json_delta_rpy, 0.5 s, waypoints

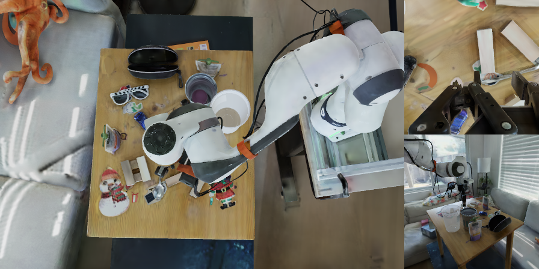R 586 112 78, -2 -5 -100, 54 84 -5, 47. Camera 528 294 1235, -3 -20 -98, -99 14 0

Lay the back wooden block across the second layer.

{"arm": {"position": {"x": -14.0, "y": -1.3, "z": -59.9}, "rotation": {"roll": 2.6, "pitch": -0.6, "yaw": 8.0}}}
